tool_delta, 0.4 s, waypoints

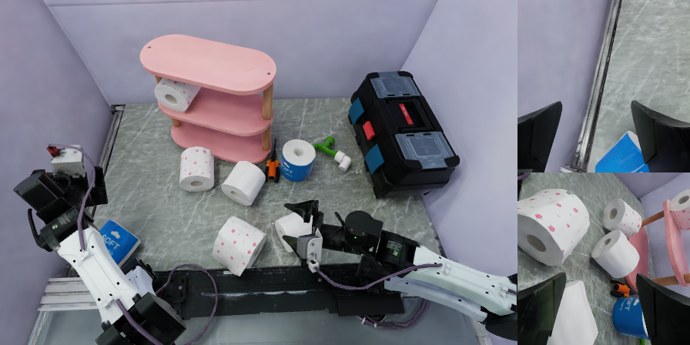R 74 681 275, -94 22 26, 2 -73 69, 82. L -466 648 363, -37 45 82, 92 27 26, 83. Camera 860, 0 85 53, 100 -1 0

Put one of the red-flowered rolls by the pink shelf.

R525458543520503450499 L511493498502502501501
